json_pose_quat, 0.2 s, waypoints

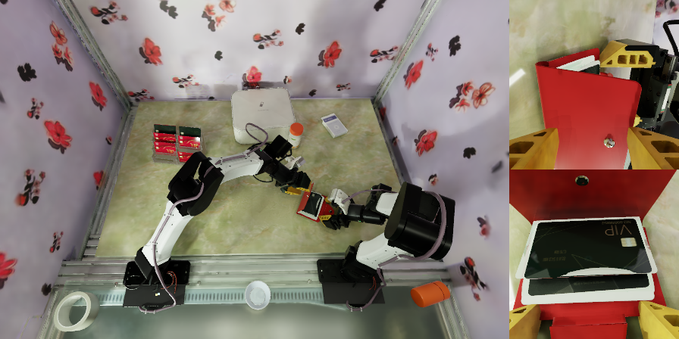R 207 -258 13, 35 73 -58, 90 -44 0, 65. L 260 -177 59, -35 -77 -54, -19 -51 84, 46. Camera -113 -2 851, 50 -1 -86, -1 -100 0
{"right": {"position": [0.207, -0.258, 0.013], "rotation": [0.243, -0.754, -0.471, -0.387], "gripper": 0.065}, "left": {"position": [0.260, -0.177, 0.059], "rotation": [0.467, 0.861, -0.170, -0.111], "gripper": 0.046}}

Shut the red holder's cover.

{"right": {"position": [0.204, -0.257, 0.012], "rotation": [0.246, -0.755, -0.476, -0.378], "gripper": 0.066}, "left": {"position": [0.257, -0.169, 0.063], "rotation": [0.440, 0.873, -0.184, -0.102], "gripper": 0.033}}
